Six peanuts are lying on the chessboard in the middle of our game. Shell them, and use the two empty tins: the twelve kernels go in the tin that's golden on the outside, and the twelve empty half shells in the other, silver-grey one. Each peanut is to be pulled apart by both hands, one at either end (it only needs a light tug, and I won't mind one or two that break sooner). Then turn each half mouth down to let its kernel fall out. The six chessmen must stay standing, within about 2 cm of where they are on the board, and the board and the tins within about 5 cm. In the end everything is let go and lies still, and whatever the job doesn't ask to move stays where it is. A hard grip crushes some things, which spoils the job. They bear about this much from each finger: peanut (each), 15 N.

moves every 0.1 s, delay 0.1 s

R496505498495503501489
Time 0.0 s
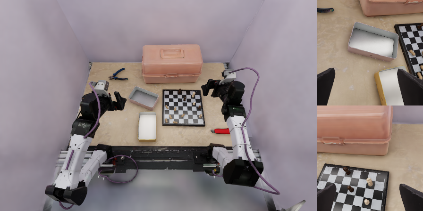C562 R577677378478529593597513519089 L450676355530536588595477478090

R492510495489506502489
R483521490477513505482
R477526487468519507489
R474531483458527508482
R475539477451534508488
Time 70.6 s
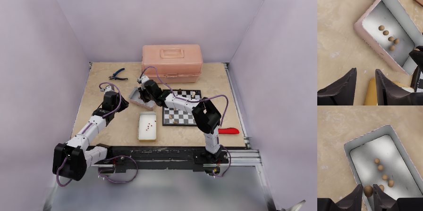C562 R476716387443558557575510565014 L450712364507558581578446532027

R508529526492507494500 L476489487512470480500
R508528513494505496500 L484494495507480487500
R507523505497503498500 L491498500503488492500
R505519505499503500500 L494501501501492495500
R505517505500503501500 L495500501501494497500
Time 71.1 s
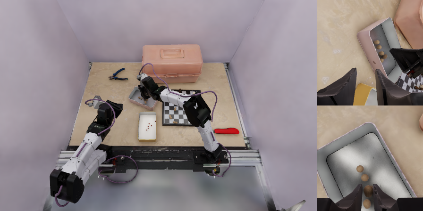C562 R477727392449566555578510562014 L445709360497549587559431541027

R504516506500503501500 L496500501501495498500
R503509506500503501500 L496500501501496499500
R502502507501503502500 L497500501501497499500
R503498507501503502514 L498499501
R503497507501503501513 L499498501
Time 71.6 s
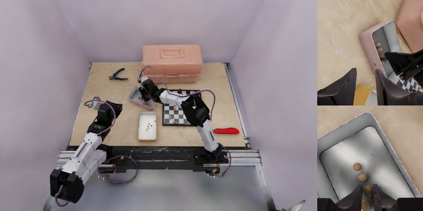C562 R477732392449566555578510561017 L444709360494549587557430543027

R504497506501503501510 L500498501
R504498506
R504498506
R504498505
R504499504
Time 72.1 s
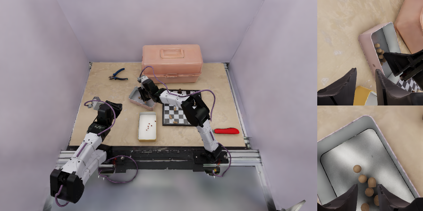C562 R477731393449565556579511560027 L444709360494549587556429543027

R503500502
hold
hold
hold
R499498499
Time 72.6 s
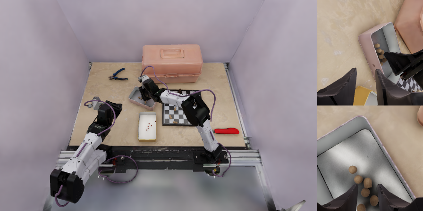C562 R478732394450566557580510559027 L444709360494549587556429543028

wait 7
R500492500
R500486500
R500473500
R499461500
R498448501
R497436503
R506442496499501500500
R514452489495502498500
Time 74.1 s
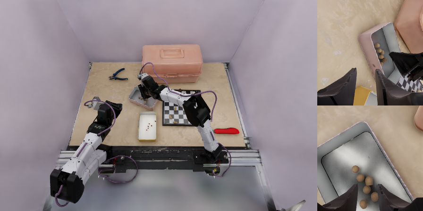C562 R479722393451567555580510559027 L444709360494549587556429543028

R532468474486504492500
R545480462479507487500
R561486450472509482508
R571487443468511479508
R578491437465512477506
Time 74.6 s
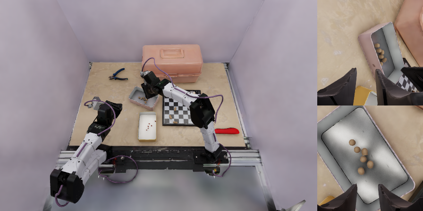C562 R492718383466584542586509551034 L444709360494549587556429543028

R581497432463513476500
R576505432464512477500
R570509434465511479500
R554513445472508484500
R542515453477506488500
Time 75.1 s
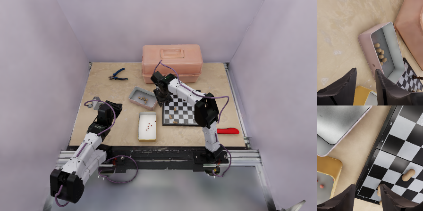C562 R518724364497600509594500535035 L444709360494549587556429543028

R525512467485503493500
R513507478491502497500
R507501486494501499500
R504497490496501501500
R503494492497501501500
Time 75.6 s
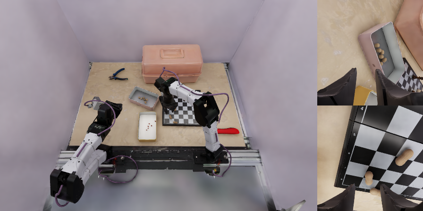C562 R523729360502600502594497533035 L444709360494549587556429543028

R503494492497501501500
R503493491496501501500
R503492491496501501500
R504492492497501500500
R504493493
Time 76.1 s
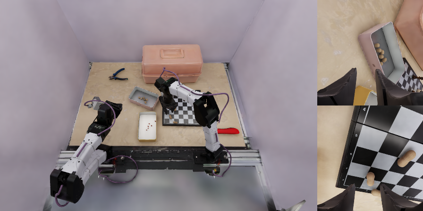C562 R522728359501600501595499533035 L444709360494549587556429543028

R504495494
R503498495
R502501497
R501502499
R500502500
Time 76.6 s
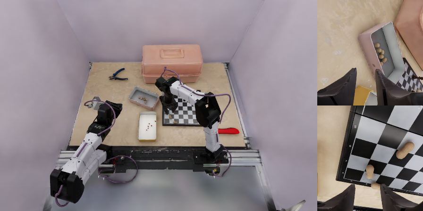C562 R523726358501600499595499532035 L444709360494549587556429543028

R500503500
R500502501
R499502501
R499502501
R499502501
R499502501
R499502501
R499502501
R499502501
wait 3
R500504501
R499506502
R499511503
R499517504499501500500
R499522504
R500525503
R500524503
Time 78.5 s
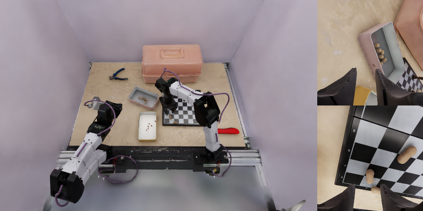C562 R523731358502600498595499532035 L444709360494549587556429543028

R499522503
R499517503
R500513502
R501509501
R502506500
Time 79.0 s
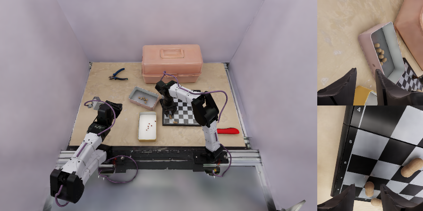C562 R523736358502600498595499532035 L444709360494549587556429543028

R501504500500501501495
R501503501501501501495
R500502502501501501494
R500501502501501501494
R500500502501501501494
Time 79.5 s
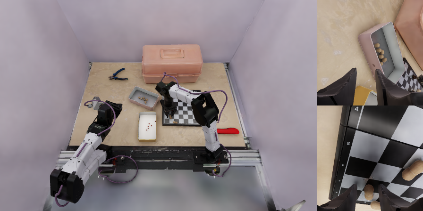C562 R524737357502600498595499532027 L444709360494549587556429543028

R500500502501500501494
R501500501500500500494
R500499501500500500494
R500499500500500500494
R499499500500499500494
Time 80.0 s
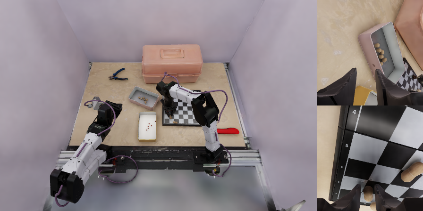C562 R524737358501600498595499531017 L444709360494549587556429543028

R499499500500499500494
R499499500501500500494
R499499500500500500495
R499499500500500500495
R500499500500500500507
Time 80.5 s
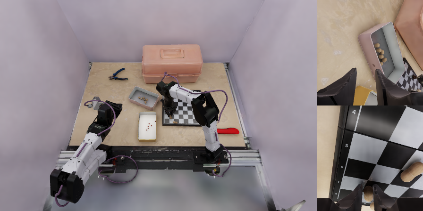C562 R524737358501600498595499531014 L444709360494549587556429543028

hold
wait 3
R500492500 L508499497502499497500
R500485500 L517499494503499494500
R499469501 L535498487506499486500
R499454502 L549498482509497480500
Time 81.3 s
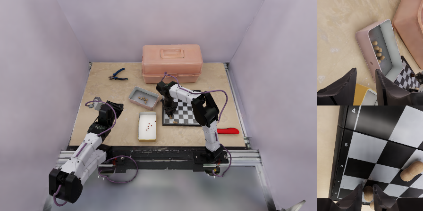C562 R524736358502600497595499531014 L449708359499547588555427540028

R495442501502505505500 L559499478512495473500
R494437498501510508500 L562497479515491469500
R487441494501521516500 L558497482516487466520
R480447494501530523500 L554498486516484465520
R473464494500540531500 L540495493515483467514
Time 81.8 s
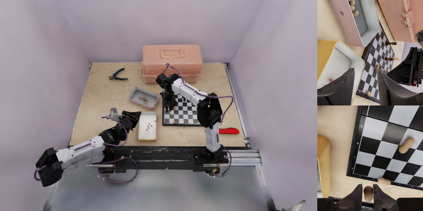C562 R519717359490599502598510518014 L480713346518536591536411528047

R467480495500547536500 L530489498515484468500
R459492500501551541500 L512482504512485473500
R451494508504553544500 L502477506510488478500
R447490517506552545500 L495480505507491485500
R446485522508550544500 L493488503505494491500
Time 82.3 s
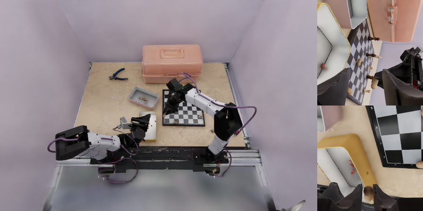C562 R513718352460590516581543461014 L489713346514523596511403521047

R449480523509541539500 L493497501502496496500
R457479523509534533500 L493502499501497499500
R469477523509523524500 L494504499
R479478520508515517500 L495504499
R483479512508507511500 L497503499
